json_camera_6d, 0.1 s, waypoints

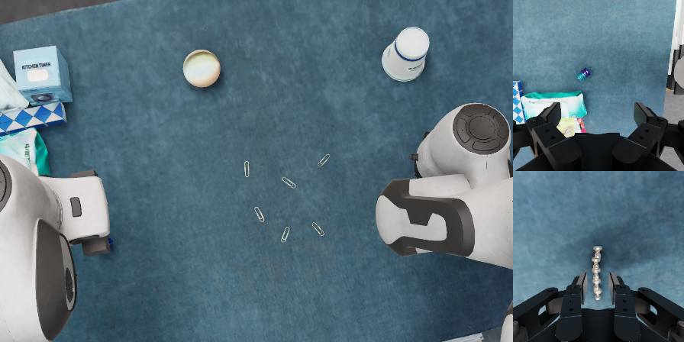R 276 19 1230, 0 22 98, -5 97 -22, 27. L -248 93 950, -1 24 97, 21 95 -23, 85. Camera 1248, 0 -22 -97
{"right": {"position": [0.276, 0.019, 1.230], "rotation": [0.999, 0.053, -0.011, -0.054, 0.975, -0.216], "gripper": 0.027}, "left": {"position": [-0.248, 0.093, 0.950], "rotation": [0.979, -0.196, 0.062, 0.205, 0.952, -0.228], "gripper": 0.085}}

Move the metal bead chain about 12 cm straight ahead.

{"right": {"position": [0.275, 0.020, 1.248], "rotation": [0.999, 0.043, -0.010, -0.044, 0.974, -0.220], "gripper": 0.027}, "left": {"position": [-0.248, 0.093, 0.950], "rotation": [0.979, -0.196, 0.062, 0.205, 0.952, -0.228], "gripper": 0.085}}
